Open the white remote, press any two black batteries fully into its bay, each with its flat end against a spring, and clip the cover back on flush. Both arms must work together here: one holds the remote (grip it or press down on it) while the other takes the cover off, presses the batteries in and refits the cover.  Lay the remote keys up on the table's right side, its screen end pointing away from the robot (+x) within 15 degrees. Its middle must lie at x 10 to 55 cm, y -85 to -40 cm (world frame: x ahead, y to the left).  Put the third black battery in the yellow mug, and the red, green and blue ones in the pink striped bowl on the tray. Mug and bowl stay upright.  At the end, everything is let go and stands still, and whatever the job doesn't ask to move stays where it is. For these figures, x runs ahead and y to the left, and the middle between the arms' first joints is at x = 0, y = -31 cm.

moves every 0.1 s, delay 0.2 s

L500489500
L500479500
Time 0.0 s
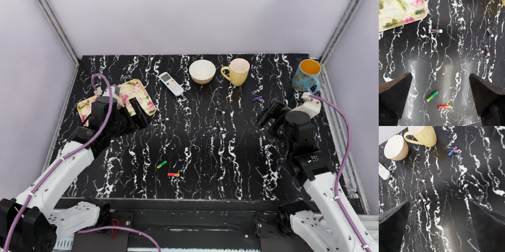C560 R563682361506540592589540477087 L453694368527562574589454506087

L504468496499506503492
L508456495500511506492
L514477487497522512485
L519506477494530518490
L520535468490536522482
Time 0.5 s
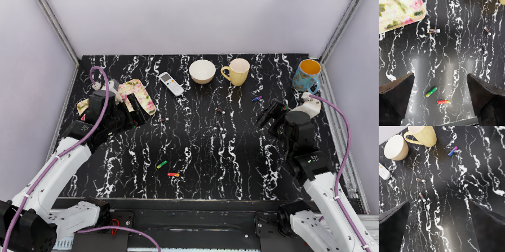C560 R563682361506540592589540477087 L455685367530564571592460498074

L521544466489539524488
L520545467491540523481
L519546467491541523488
L518548467491541523481
L517546468491541523488
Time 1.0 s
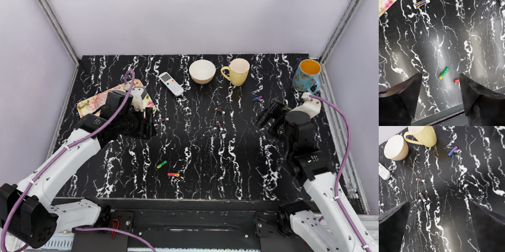C560 R563682361506540592589540477087 L463700355536581547590484459048

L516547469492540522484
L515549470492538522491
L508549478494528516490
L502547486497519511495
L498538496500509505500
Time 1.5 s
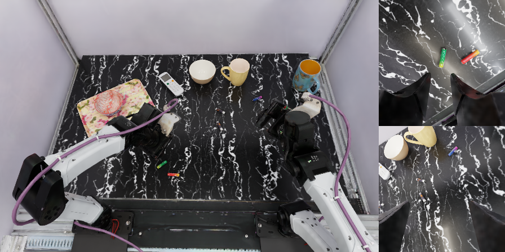C560 R563682361506540592589540477087 L470717345530593523566497425029

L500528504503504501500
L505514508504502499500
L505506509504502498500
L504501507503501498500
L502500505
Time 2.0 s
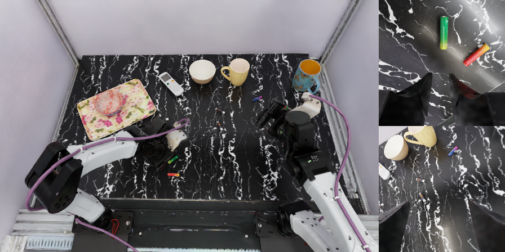C560 R563682361506540592589540477087 L468728343526595520561500421027

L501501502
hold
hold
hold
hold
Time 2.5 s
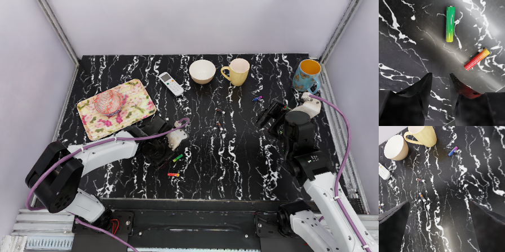C560 R563682361506540592589540477087 L469728344527594521560500420027

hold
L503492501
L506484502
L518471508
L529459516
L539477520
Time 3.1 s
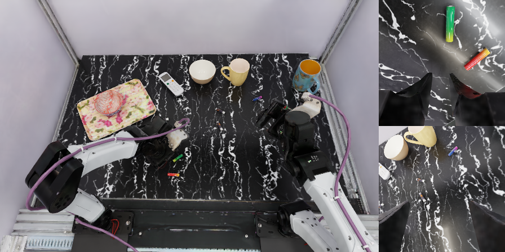C560 R563682361506540592589540477087 L470727344527594520560500420027

L539504518500498501500
L524525508497497503500
L516528506498497502500
L513509510502497499500
L511497511504497497500
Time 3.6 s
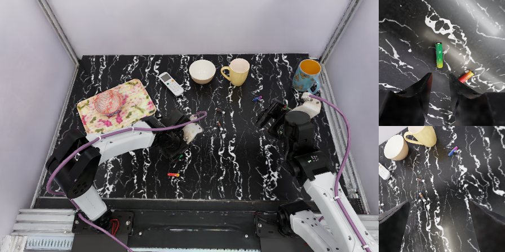C560 R563682361506540592589540477087 L481729348525595517557500418027

L508494508503497497500
L507494506502497498500
L506495505502497498500
L505495504502498498500
L505495504
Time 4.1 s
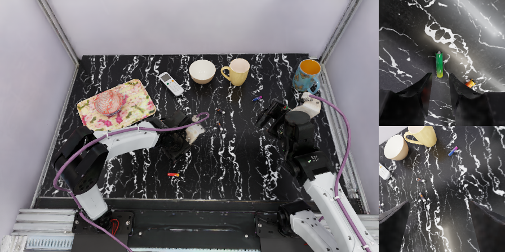C560 R563682361506540592589540477087 L483729350526595519559500419027

L504495503
L504495503
L503496502
L502496502
L501498501
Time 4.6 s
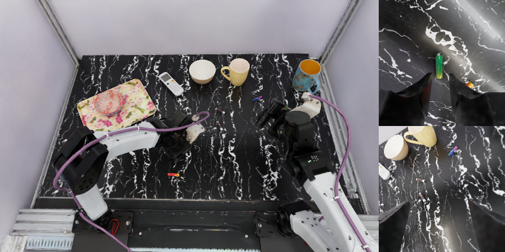C560 R563682361506540592589540477087 L484729350527594521560501420027

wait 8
L500502500
L500505500
L499509501500500500500
L498512500
L497516499
L495520497498499502500
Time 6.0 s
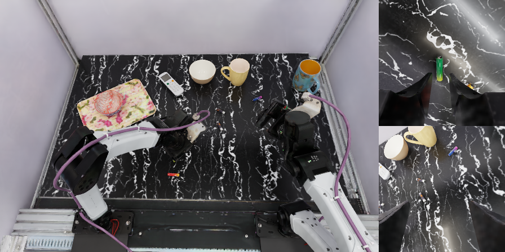C560 R563682361506540592589540477087 L486728352529593523560501420027

L493524495497499503500
L490528493497499504500
L489527492496499505500
L489523492496499505500
L491518493496499504500
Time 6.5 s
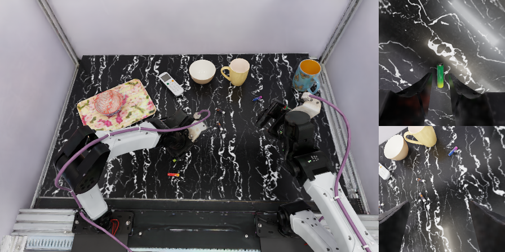C560 R563682361506540592589540477087 L486730352530592524560501420027

L491517492496499504500
L491516492496499504500
L491516492496499504500
L491515492497499504474
L493511494497500503474
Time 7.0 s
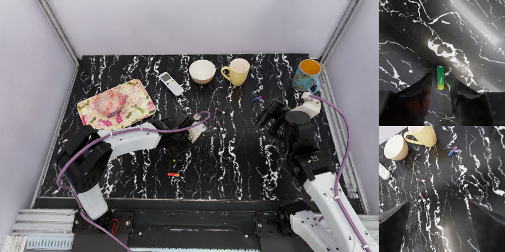C560 R563682361506540592589540477087 L485733352528593523560502420022

L496505497499500501483
L497503498499500501491
L498503498499500501491
L498503498499500501491
L498503498
L497503498
L498503498
L498503498
L498503498
L498503498
L498503498
L498503498
L498503498
L498503498
L498503498
L498503498
L498503498
L498491498
L498480498
L492460502499498500491
L486439507500496500491
L472428524502489498491
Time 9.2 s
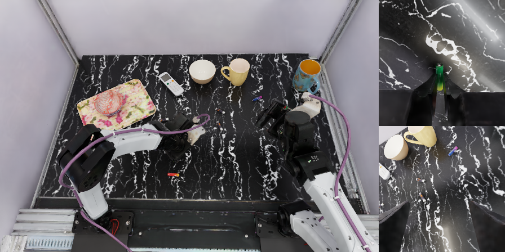C560 R563682361506540592589540477087 L483733350524595520560501420010

L458424542505482496491
L442434550505477496491
L434444548503476498491
L434450546502477499491
L436449547504478498491
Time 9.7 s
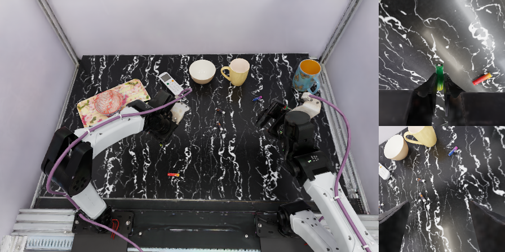C560 R563682361506540592589540477087 L465714367519594529580502440010

L436451549504478498491
L435458548503478499491
L434465547502478499491
L434468546502478499491
L433469547503477499491
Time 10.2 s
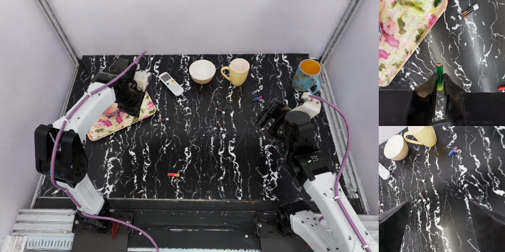C560 R563682361506540592589540477087 L442702386511592537594502467010

L433470548503475499491
L435478545503475499491
L438487542501475499491
L456509525498482499491
L474526513495489499491
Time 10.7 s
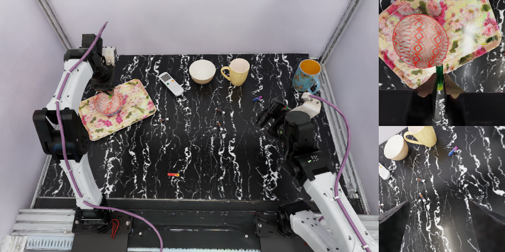C560 R563682361506540592589540477087 L417698407500591541600501498010

L490530500494495499491
L497526501496498499491
L498512504
L498500506503499500491
L497491507505499501491
